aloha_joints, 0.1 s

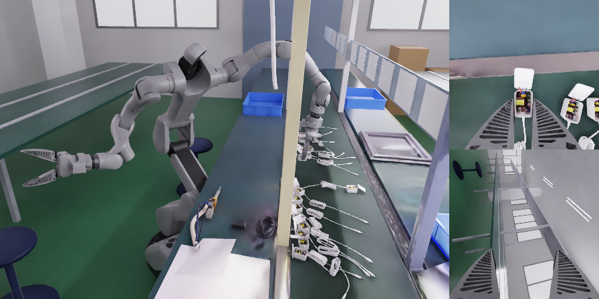R joints -103 -8 34 -135 -34 -70 -34, 46 -789 266, 0 -98 18, -13 18 98, 119. L joints -82 33 -151 -85 6 -49 6, 315 513 57, -13 -9 -99, -63 78 1, 35. Base. Head 32 44. Camera 1406 -886 822, -73 56 -39, 61 79 0
[-1.433, 0.574, -2.637, -1.479, 0.107, -0.848, 0.101, 0.29, -1.793, -0.139, 0.594, -2.354, -0.598, -1.218, -0.592, 0.99, 0.000, 0.000, 0.000, 0.557, 0.760]

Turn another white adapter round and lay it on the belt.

[-1.476, 0.458, -2.583, -1.508, 0.082, -0.892, 0.185, 0.24, -1.793, -0.139, 0.594, -2.354, -0.598, -1.218, -0.592, 0.99, 0.000, 0.000, 0.000, 0.556, 0.759]
